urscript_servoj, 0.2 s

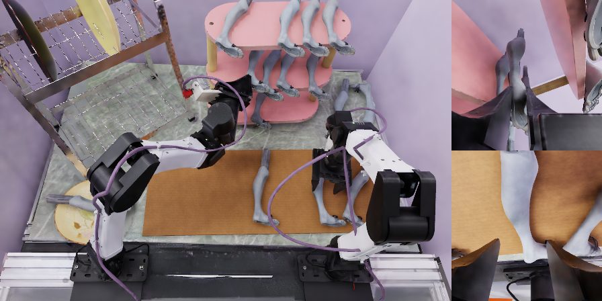R joints 0 86 55 -57 0 9, 220 -297 67, 4 -1 -100, -16 -99 0, 58. L joints -47 113 70 54 -39 -58, 448 -52 271, 98 -13 15, -19 -38 90, 18. Camera -184 19 944, 52 -2 -86, 0 -100 3
servoj([0.0045, 1.5087, 0.9675, -0.9970, 0.0019, 0.1634]) # right
rq_move(86) # right
servoj([-0.8218, 1.9685, 1.2258, 0.9425, -0.6801, -1.0191]) # left
rq_move(202) # left

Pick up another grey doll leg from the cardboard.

rq_move(87) # right
servoj([-0.8207, 1.9808, 1.2299, 0.9366, -0.6990, -1.0254]) # left
rq_move(255) # left
